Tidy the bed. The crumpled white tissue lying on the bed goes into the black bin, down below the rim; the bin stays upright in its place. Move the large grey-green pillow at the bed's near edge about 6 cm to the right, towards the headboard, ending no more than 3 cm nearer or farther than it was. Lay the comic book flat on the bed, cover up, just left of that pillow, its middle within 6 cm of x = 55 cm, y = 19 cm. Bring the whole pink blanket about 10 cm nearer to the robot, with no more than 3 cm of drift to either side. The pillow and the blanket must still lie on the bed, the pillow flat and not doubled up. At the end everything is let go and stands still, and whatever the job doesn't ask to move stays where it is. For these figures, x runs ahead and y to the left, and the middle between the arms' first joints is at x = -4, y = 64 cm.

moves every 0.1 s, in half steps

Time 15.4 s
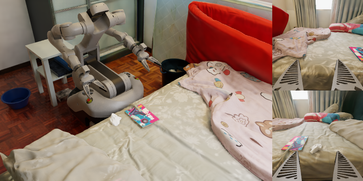C534 R435757605560537429424501435119e345705740 L534754695564536432428498430119e424702815

L490502478500508500500
L479502454500514500500
L465504420501526499500
L454504393503534500500
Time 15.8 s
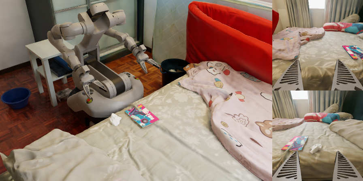C534 R435757605560537429424501435119e345705740 L529755684555537425420498440119e431710815

L449502375501540499500
L448498367500542497500
L445502367503542497500
L445500367503542497500
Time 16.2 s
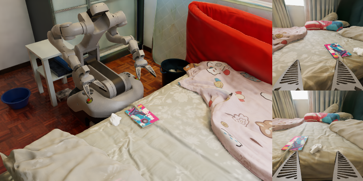C534 R435757605560537429424501435119e345705740 L517757658531539413406498465119e453729807

L443500370501542496500
L439500371500542497500
L438502381506534497500
L439502388508526497500
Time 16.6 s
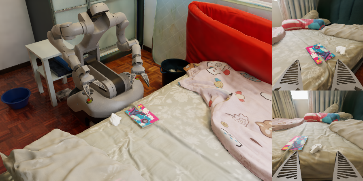C534 R435757605560537429424501435119e345705740 L501759634506542409400498492119e477743788

L442500394513518495500
L447502398515512495500
L443498399514510496500
L439498401514510496500
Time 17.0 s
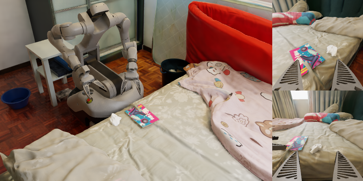C534 R435757605560537429424501435119e345705740 L485763614497552415400500503119e490749760

L433500401508510497500
L466494439507504498500
L460498442513506498500e609442410
L440508429518508498500e622422378
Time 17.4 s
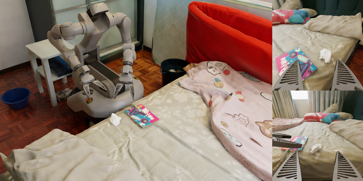C534 R435757605560537429424501435119e345705740 L474763602492555417400499508119e495746742

L426514409524510495500e607410341
L441512414522508493500e578414346
L452504422520508493500e551422363
L483492447508504494500e528448415
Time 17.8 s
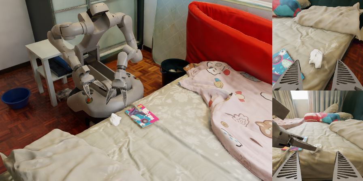C534 R435757605560537429424501435119e345705740 L463766590488564424401499514119e505736722

L507482474
L505494494
hold
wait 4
L498514490
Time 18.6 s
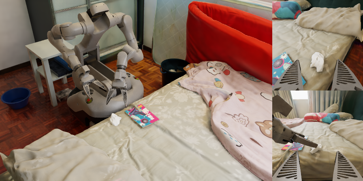C534 R435757605560537429424501435119e345705740 L463765588489564424401500514119e507734719

L496528480
L500540470
L501546466e526472480
L503546464e524470476
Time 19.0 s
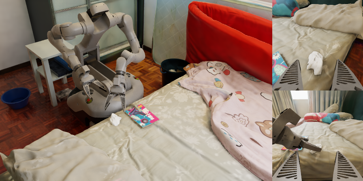C534 R435757605560537429424501435119e345705740 L461774582488564424401500515119e509731717

L512542460
L505534467
L499528475
L499512486500500500460
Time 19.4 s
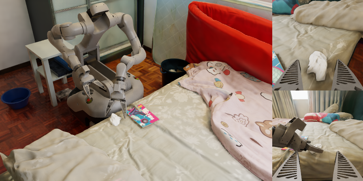C534 R435757605560537429424501435119e345705740 L462781577489564424401500514109e510728714

L500502494500500500460
L499498499500500500460
L499498499500500500460
L499498499500500500460
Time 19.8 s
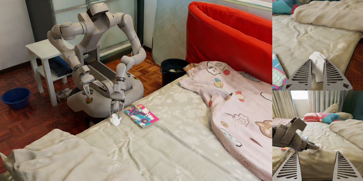C534 R435757605560537429424501435119e345705740 L462781576489564424401500514034e510728714

L500500500500500500460
L500500500500500500473
L500500500500500500490
L500500500500500500490
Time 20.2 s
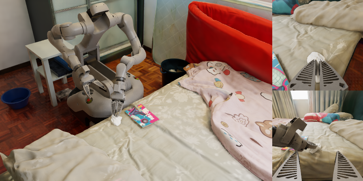C534 R435757605560537429424501435119e345705740 L462781576489564424401500514010e511728714

L500500500500500500490
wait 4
L512480508
L522462517
L537440531
L546428539
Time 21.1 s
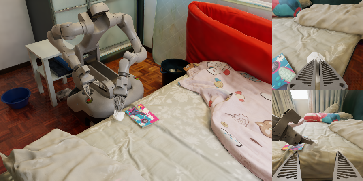C534 R435757605560537429424501435119e345705740 L468771580489564424401500514010e514727717

L561436552497496500490
L570448563494492500490e543498566
L583472581492486500490e549502601
L605480587486480498490
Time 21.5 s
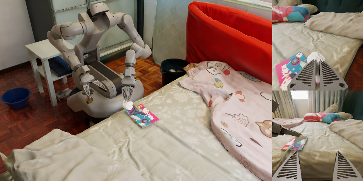C534 R435757605560537429424501435119e345705740 L484760592495558419400501506010e522727733

L602492596487480499490
L598496600489480501490
L594500602489482501490
L591504602489482501490
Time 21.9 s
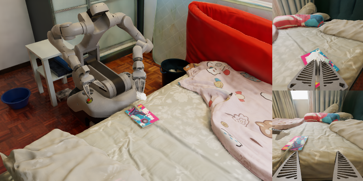C534 R435757605560537429424501435119e345705740 L507755610508549413400501491010e525726761

L591510602494478500490
L588514602499474501490
L588514602503470503490
L586518602504468504490
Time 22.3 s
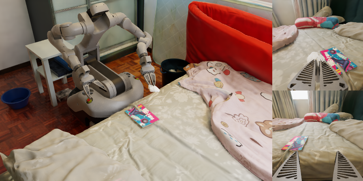C534 R435757605560537429424501435119e345705740 L529753630526546415404501471010e521719784

L585518599504468504490e453492576
L583522599504468504490e448498569
L580524599503468506490
L581518598503468506490
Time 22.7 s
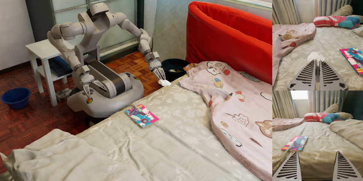C534 R435757605560537429424501435119e345705740 L549754649546547425414501449010e512717798

L581518601503468506490
L580516602502466504490
L575520608503466506490e439514537
L572518611503466506490e436518531
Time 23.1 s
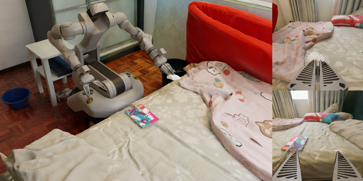C534 R435757605560537429424501435119e345705740 L568755670562548438429501429010e502718806

L565522616503468506490
L560522619503470506490
L553524623503472508490
L550524626503474511490e439500528
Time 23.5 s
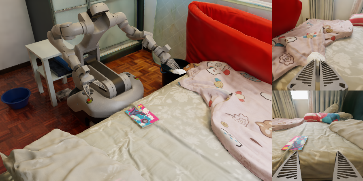C534 R435757605560537429424501435119e345705740 L582756695572551453446500416010e491718813

L544528630503476511490e439500526
L536530627503476511490
L528532630503476511490
L526528635503476511490
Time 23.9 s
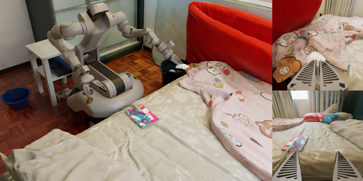C534 R435757605560537429424501435119e345705740 L592759722576556468462499408010e480716818

L522530633503478511490
L521530632503478511490
L521532632503478511490
L522530633503478511490
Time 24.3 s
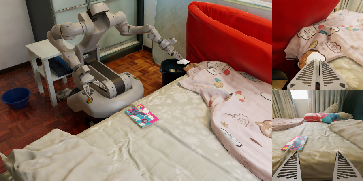C534 R435757605560537429424501435119e345705740 L598763749577561482477499403010e472713822

L518532632503476511490
L513536631502476510490e473496506
L505546631503476511490
L496552632502476513490
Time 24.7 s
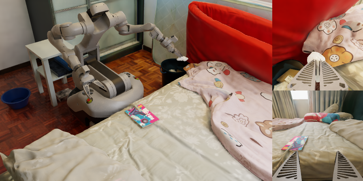C534 R435757605560537429424501435119e345705740 L601770776575567496495500400010e467711823

L488560627499478516490
L477570620498480520490
L469578615498480520490
L463580609498480520490
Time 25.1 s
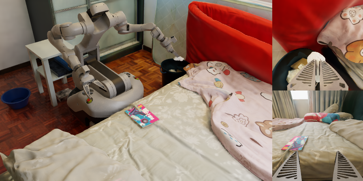C534 R435757605560537429424501435119e345705740 L597784800566575506510499400010e465709824

L464576602499482518490
L466570591499484516490
L476548568499488510490
L484534548500492508490
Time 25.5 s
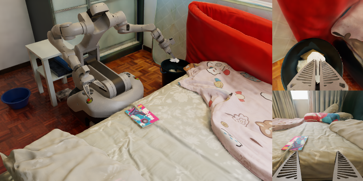C534 R435757605560537429424501435119e345705740 L592796816557581512520500402010e464709824

L491516524500496506490
L497504506
hold
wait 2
L503522500
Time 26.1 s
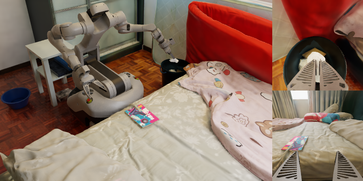C534 R435757605560537429424501435119e345705740 L591799819556582512521501402010e466709824

L507542501499498504490
L514570499498498509490
L521590500498498509490
L525602499496496510490
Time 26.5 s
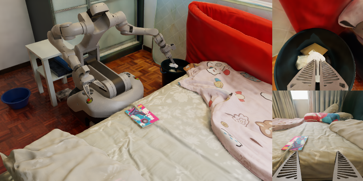C534 R435757605560537429424501435119e345705740 L592815819549586512523501403010e474712822

L528608499496496510490
L528590499496496507490
L525570499497498506490
L520560496
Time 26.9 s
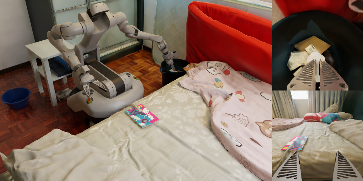C534 R435757605560537429424501435119e345705740 L595834819543589512524501403010e486716816

L517556496
L513548498
L513540498
L510520498500498497540
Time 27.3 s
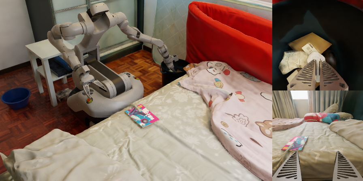C534 R435757605560537429424501435119e345705740 L597843819544589511524500403015e491718813

L504508498499498499540
L500502500500500500540
L501500499500502500540
L503498497501502499540
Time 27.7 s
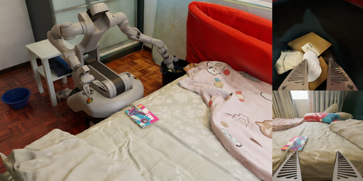C534 R435757605560537429424501435119e345705740 L597844818544589511525500403078e491719812

L500500500501500499534
L499502504500500500518
L499500501500500500507
hold
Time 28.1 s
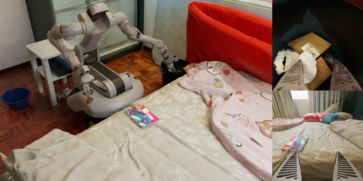C534 R435757605560537429424501435119e345705740 L597844818544589511525500403103e491719812

hold
hold
hold
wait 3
L499476499501502499500
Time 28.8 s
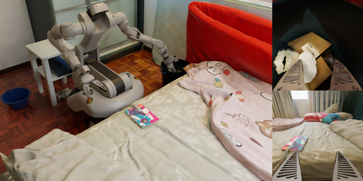C534 R435757605560537429424501435119e345705740 L597843819545589511525500403103e490718813

L494454497
L485422492501506496500
L480400492501508493500
L473384491501510493500
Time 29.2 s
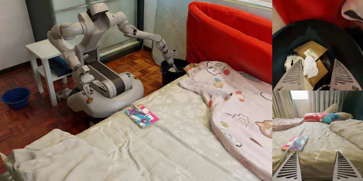C534 R435757605560537429424501435119e345705740 L597824817550586510521499402103e480714819

L470378492503510494500
L468380476504510493500
L467384459502510491500
L467400429481502488488
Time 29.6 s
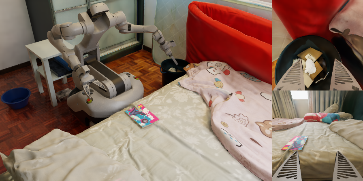C534 R435757605560537429424501435119e345705740 L592799810557582506516497401100e466708824

L466412410461496486488
L465432395455492487484
L466444386455492487490
L473444378454490485484
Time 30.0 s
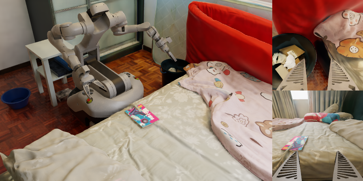C534 R435757605560537429424501435119e345705740 L586784788565575485518466408077e451713820

L474442379454490485489
L477444377454490485484
L478446372452490484489
L486454366451492488488
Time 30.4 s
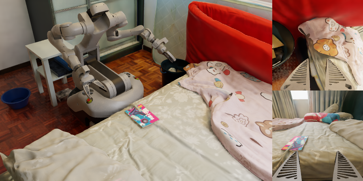C534 R435757605560537429424501435119e345705740 L581774763573561468519437425055e438722810

L493464364450496493493
L503476363448502501500
L510486361448508510500e544530494
L519498366451512512500e564530501
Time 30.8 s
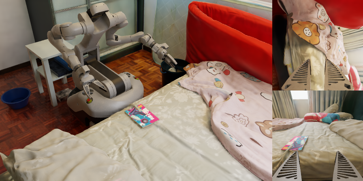C534 R435757605560537429424501435119e345705740 L580771735569547446520415452049e440730802

L525504374454512512500
L529504391462510509500
L531504406471508506500
L536506427483504504500
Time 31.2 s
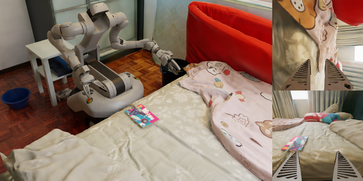C534 R435757605560537429424501435119e345705740 L585773715563538432525407471049e452737798

L541508440493502499500
L542510454
L538508461
L524502476
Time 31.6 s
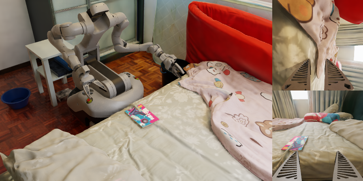C534 R435757605560537429424501435119e345705740 L591777706562537431524407473049e459741794

L511496491
L506494497
L503496497
L503496497
L503496497
L503498497
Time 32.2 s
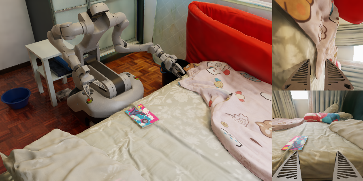C534 R435757605560537429424501435119e345705740 L592776705563536431524407473049e460742793

hold
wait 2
L509502490
L519504479
L526504475
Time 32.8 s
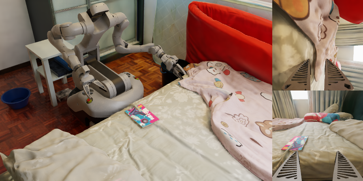C534 R435757605560537429424501435119e345705740 L595777703563536431524407473049e463743791

L527504473
L527502473
L526500475
L523500478
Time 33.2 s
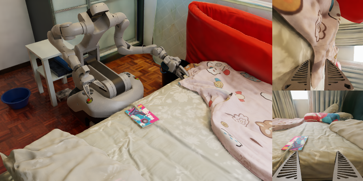C534 R435757605560537429424501435119e345705740 L600777697563536431523407473049e468745788

L522498476
L512500487501500501460
L504500496500500500460
L503498500500498500468
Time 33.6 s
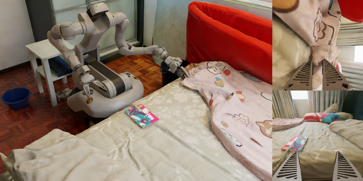C534 R435757605560537429424501435119e345705740 L602778695563536431524407473032e471745787

L501498499499498501468
L500498500499500501468
hold
hold
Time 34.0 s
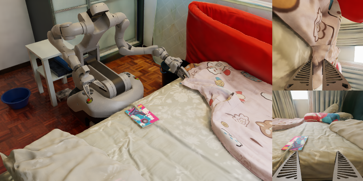C534 R435757605560537429424501435119e345705740 L602777695563536431524407473032e471745786

hold
hold
L489498512
L478498524
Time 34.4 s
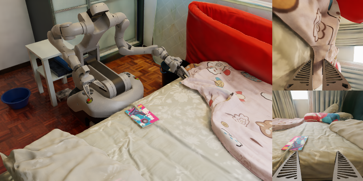C534 R435757605560537429424501435119e345705740 L601776696563536431524407474032e469745787

L465502536
L457506542
L454506545
L453506546
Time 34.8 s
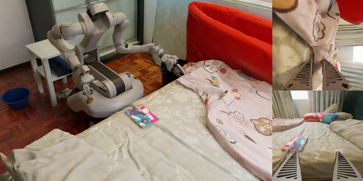C534 R435757605560537429424501435119e345705740 L594776704563535431524407474032e462743792

L454506548
L454508548
L454506545
L455506543
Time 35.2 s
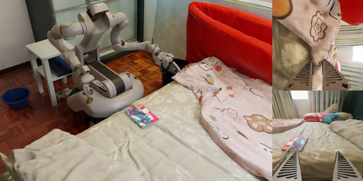C534 R435757605560537429424501435119e345705740 L586776713563536431524407474032e453739797

L462506536
L470506527
L482504514
L492502506
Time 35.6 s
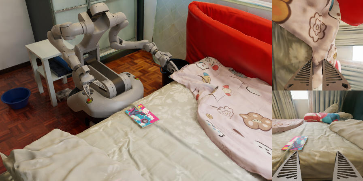C534 R435757605560537429424501435119e345705740 L582776717563536431524407474032e449736799

L494502503
L496502502
L496502502
L496502502
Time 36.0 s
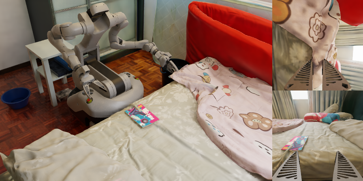C534 R435757605560537429424501435119e345705740 L582776718563536431525407474031e449736799

hold
hold
hold
L500500500501500499534
L500500500501500499534
